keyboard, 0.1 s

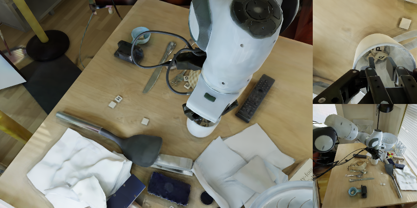R 129 524 236, 0 100 1, 98 0 18, 25. Camera 596, 0 88 47, 100 0 0

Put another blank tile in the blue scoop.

> r8 e1 x1
